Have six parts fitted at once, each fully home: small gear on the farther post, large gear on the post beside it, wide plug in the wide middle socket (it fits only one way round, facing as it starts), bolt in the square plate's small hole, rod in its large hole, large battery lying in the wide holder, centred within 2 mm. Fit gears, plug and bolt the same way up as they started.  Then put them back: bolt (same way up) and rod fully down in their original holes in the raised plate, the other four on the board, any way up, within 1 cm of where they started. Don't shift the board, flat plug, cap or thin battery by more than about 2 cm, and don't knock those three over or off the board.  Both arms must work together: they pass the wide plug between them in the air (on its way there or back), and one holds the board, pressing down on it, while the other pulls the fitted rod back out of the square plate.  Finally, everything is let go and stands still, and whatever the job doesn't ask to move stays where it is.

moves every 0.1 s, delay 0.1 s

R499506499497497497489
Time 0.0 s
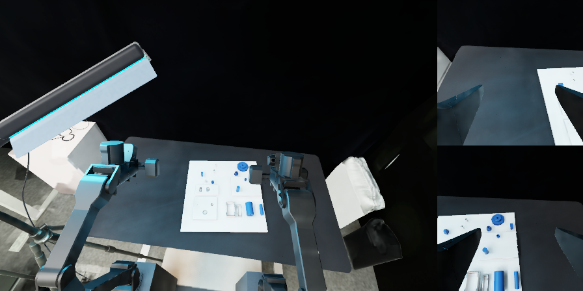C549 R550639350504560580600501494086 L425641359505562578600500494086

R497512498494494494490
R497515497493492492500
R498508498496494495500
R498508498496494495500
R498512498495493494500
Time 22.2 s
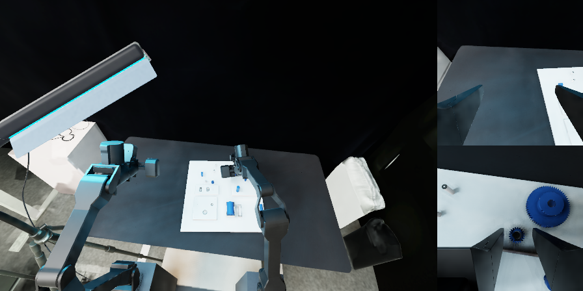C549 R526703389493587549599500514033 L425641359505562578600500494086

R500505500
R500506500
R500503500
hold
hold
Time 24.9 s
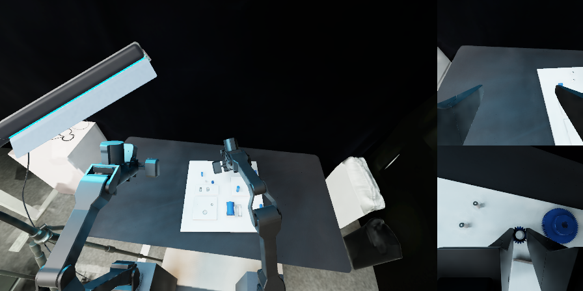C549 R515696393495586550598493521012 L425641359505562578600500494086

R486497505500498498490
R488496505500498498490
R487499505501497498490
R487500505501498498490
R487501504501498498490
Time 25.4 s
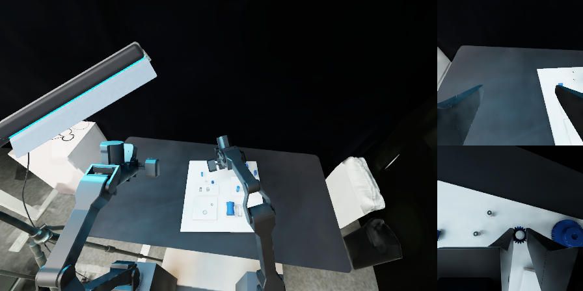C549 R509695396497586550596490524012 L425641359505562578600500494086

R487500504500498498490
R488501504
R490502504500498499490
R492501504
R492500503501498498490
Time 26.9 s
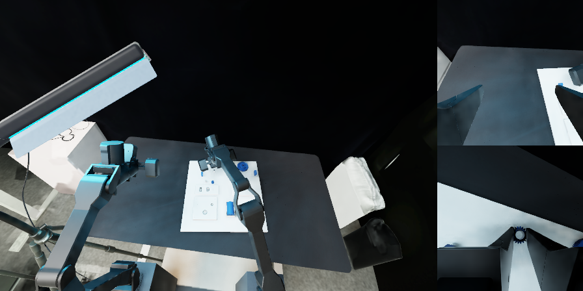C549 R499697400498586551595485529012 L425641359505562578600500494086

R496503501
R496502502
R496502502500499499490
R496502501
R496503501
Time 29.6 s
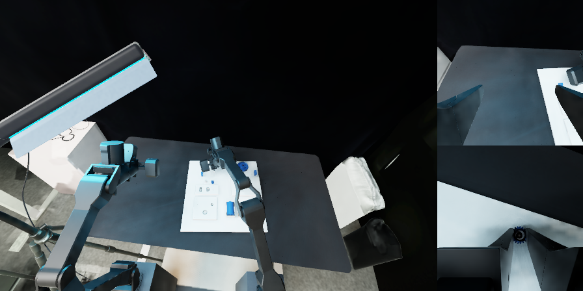C549 R498705402485587547595499531012 L425641359505562578600500494086

hold
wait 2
R501501500500500500539
R500499500500500501539
R500500500499500501534
R499500500500500500512
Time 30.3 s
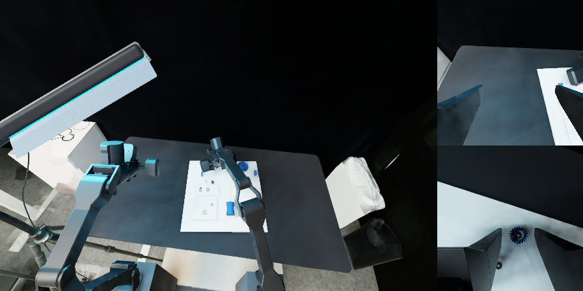C549 R498705402485587547595500531054 L425641359505562578600500494086

hold
hold
hold
hold
R500494500
R501489500
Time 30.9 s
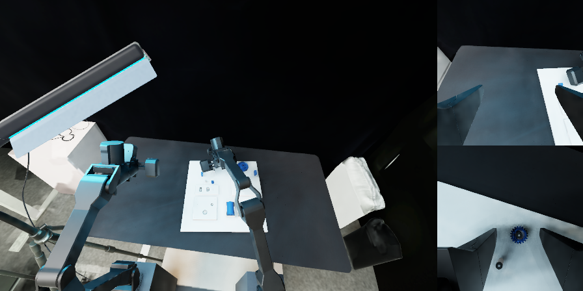C549 R498705402485587547595500531050 L425641359505562578600500494086

R506488500
R510491500500502500500
R513494500
R513493499499502500500
R510495499
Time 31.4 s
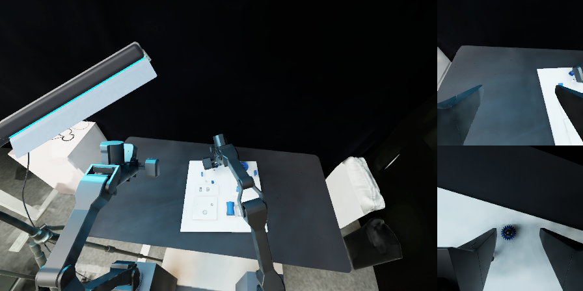C549 R502700402486587547596500528050 L425641359505562578600500494086

R510497500500502500500
R513498500500503500500
R515499499500503500500
R514498500500503500500
R515498500
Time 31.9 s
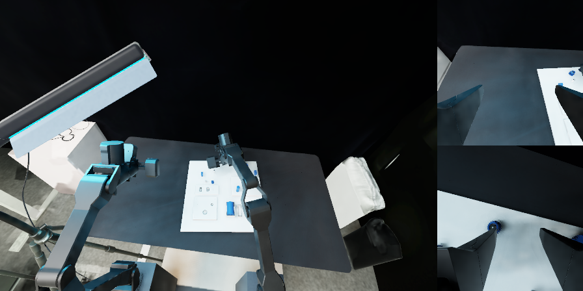C549 R509699401488587547597500524050 L425641359505562578600500494086

R515498500499503500500
R515498500
R515499500500503500500
R514499500500503499500
R514501499
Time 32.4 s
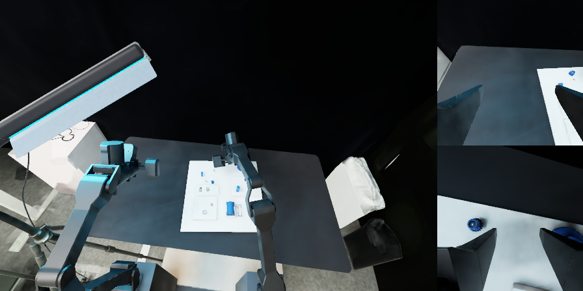C549 R516698401490588547598500520050 L425641359505562578600500494086

R514500500500503500500
R515501500500503500500
R516501500499503500500
R514501499499503500500
R512501500
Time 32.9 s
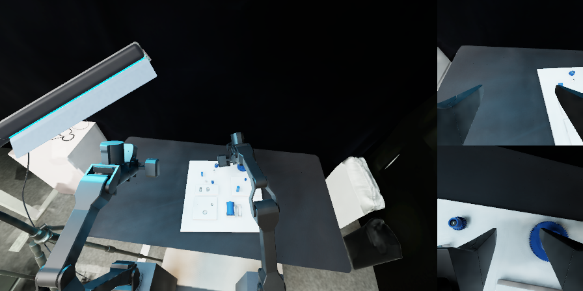C549 R524698401493588547599500515050 L425641359505562578600500494086

R511501500500502500500
R510500500
R506500499
R505501499500501500500
R506502500
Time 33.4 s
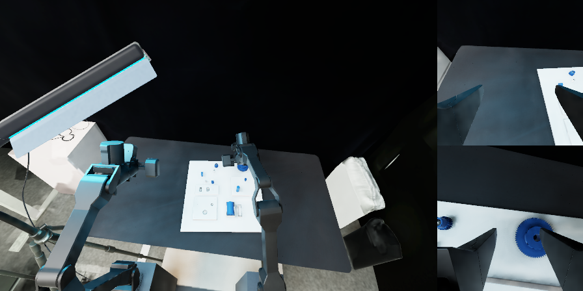C549 R528698401495588547599500512050 L425641359505562578600500494086

R507503500500502500500
R507502500
R506501500
R505501500500501500500
R506502500
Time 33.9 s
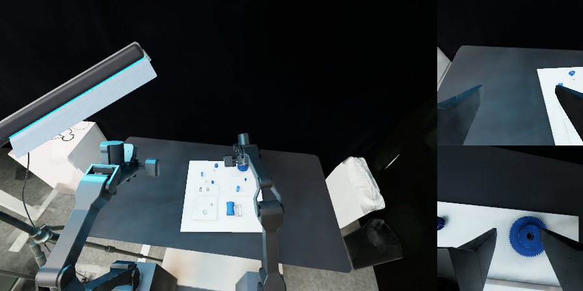C549 R531699401495588547599500510050 L425641359505562578600500494086

R504501500
R504501500499501500500
R505501500
R504502500
R504502500
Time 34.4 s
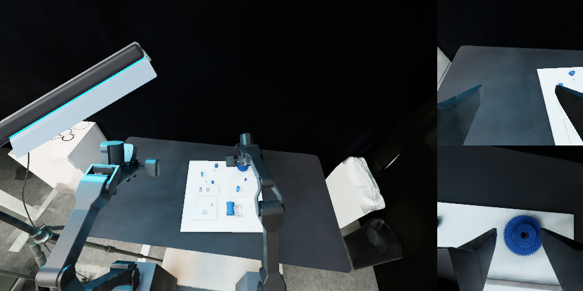C549 R533700401496589546600500508050 L425641359505562578600500494086

R505502500500501500500
R505502500
R505501500
R504502500
R502502500
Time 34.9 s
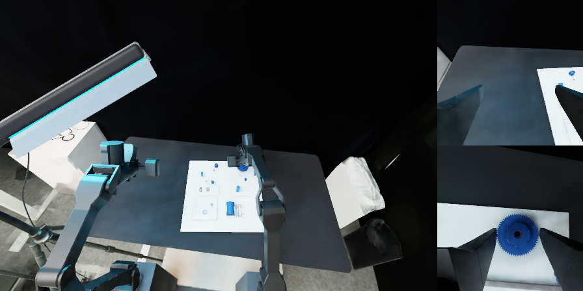C549 R536701401497589546600500507050 L425641359505562578600500494086

hold
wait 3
R500502500
R499504500
R499505500
R499505500
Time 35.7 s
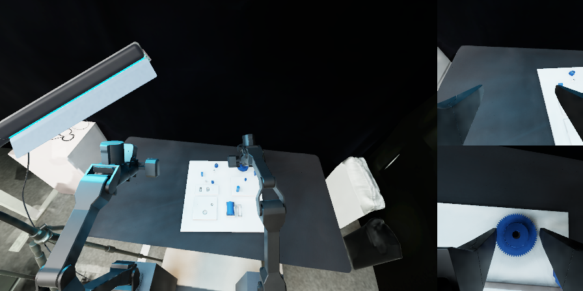C549 R536702401497588547600500507050 L425641359505562578600500494086

R500505500
R500506500
R500505500
R500505500
R500506499
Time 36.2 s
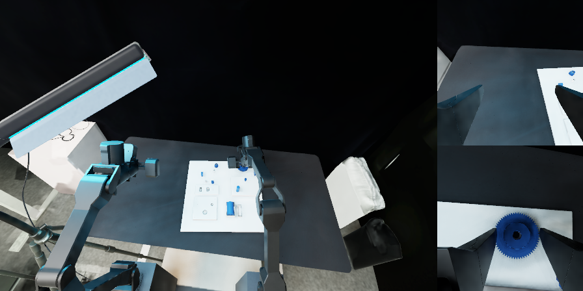C549 R536704401497588547600500507050 L425641359505562578600500494086

R500505500
R500505500
R500504500
R500503500
hold
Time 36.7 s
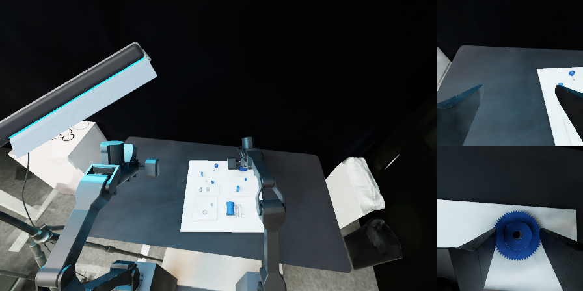C549 R536706401497588546600500507050 L425641359505562578600500494086

hold
hold
R500500500500501500460
R501500500500501500460
R500500500500500500465
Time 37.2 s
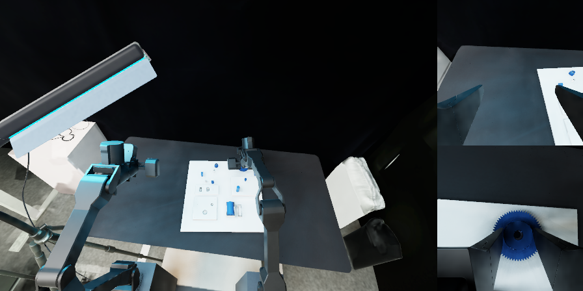C549 R535706401497588546600500507029 L425641359505562578600500494086

R500500500500500500472
R499500500500500500472
R500500500500500500472
R499494500
R497489499
R496488500500500499490
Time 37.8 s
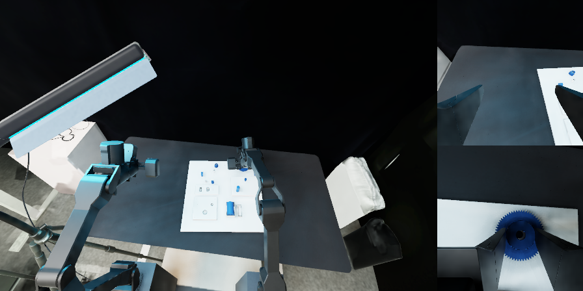C549 R535705400497589546600500507029 L425641359505562578600500494086

R493489499501499498490
R490489498501498498490
R488490497
R489489498500498499490
R489489497500498499490
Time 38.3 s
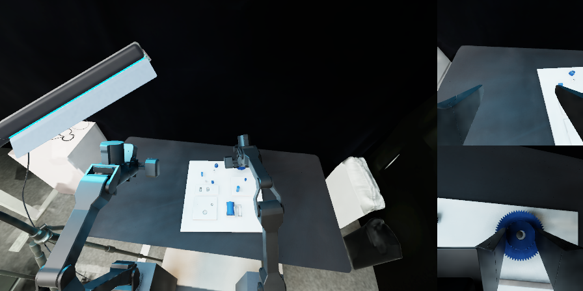C549 R530700399498589546599497510029 L425641359505562578600500494086

R493492499
R492495498501498499490
R488495497501497499490
R487495496500497498490
R485495497500497498490
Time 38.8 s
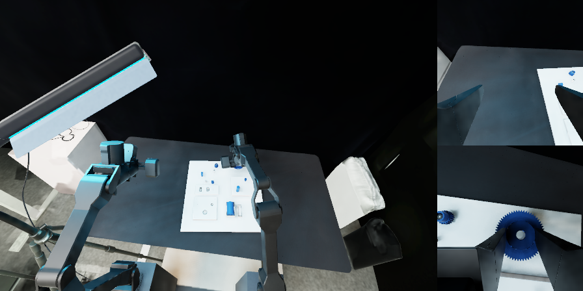C549 R526697398498589546599496513029 L425641359505562578600500494086

R486495497501498498490
R486495497501497499490
R487495497
R486496497501497499490
R486497497501497498490
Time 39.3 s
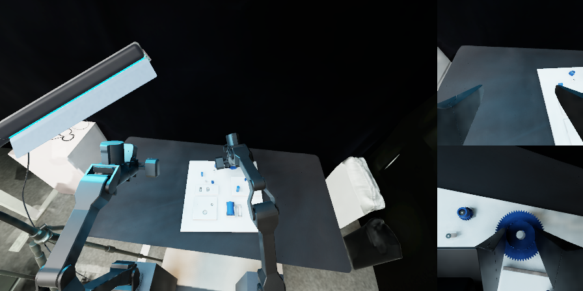C549 R519696397498588547598493518029 L425641359505562578600500494086

R485498496500497498490
R485498497500497498490
R485497497501497499490
R486498497501497499490
R486498497501497499490
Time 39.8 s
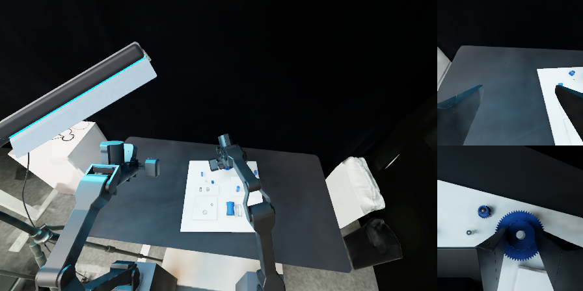C549 R511695395498588547597490523029 L425641359505562578600500494086

R487499497501498498490
R486501497501498498490
R486501497500497499490
R487501497500497499490
R489500498
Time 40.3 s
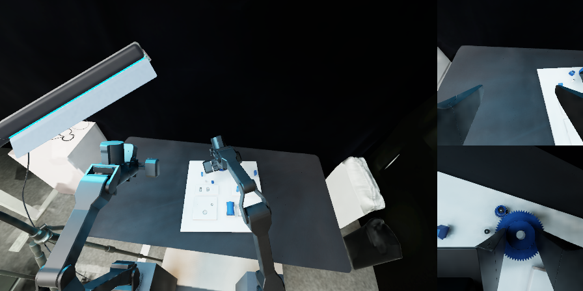C549 R505696394498588547595487527029 L425641359505562578600500494086

R489501498501498499490
R490500498
R491500498501498499490
R492500498
R493502499500498499490
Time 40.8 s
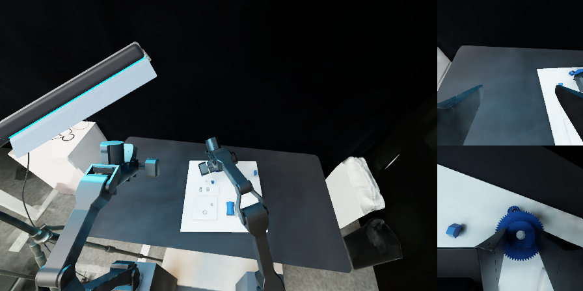C549 R500696393498588548594485531029 L425641359505562578600500494086

R495502499
R495501500
R495502499501499499490
R495501499
R495502499
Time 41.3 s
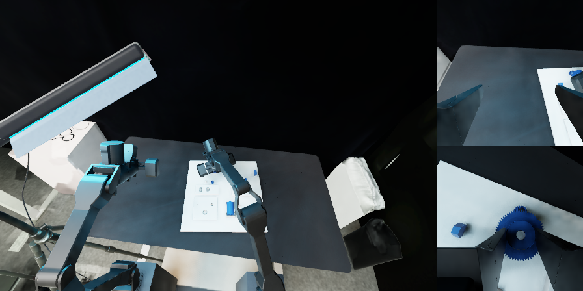C549 R497698392498587549593484532029 L425641359505562578600500494086

R496501500
R497501500500499500490
R496502499
R495502499
R494502499501499499490
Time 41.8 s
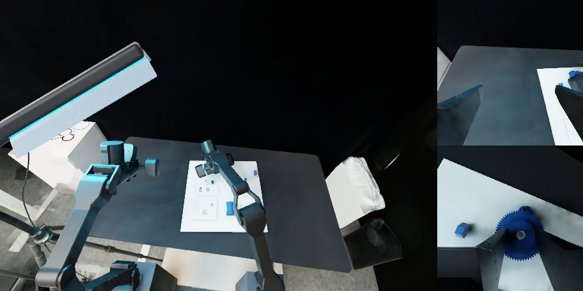C549 R496699392498587549593484533029 L425641359505562578600500494086

R495502499
R496502499
R498501499
hold
hold
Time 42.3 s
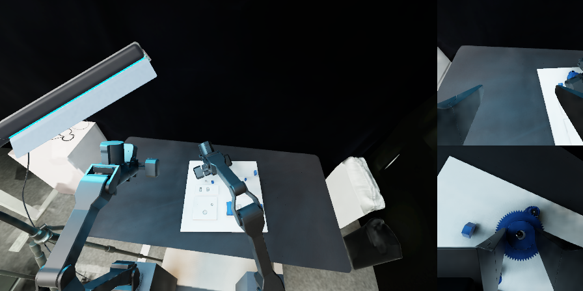C549 R494700391498587549592482534029 L425641359505562578600500494086

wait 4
R499501500
R499502501
R499505500
R500506500
R502505501499500501490
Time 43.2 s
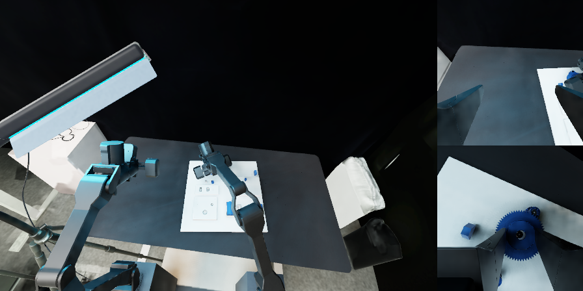C549 R494701392498587549592482534029 L425641359505562578600500494086

R503504501499500502490
R502505500497499506490
R500506499496499509490
R500504499497499507490
R500504500498500505490
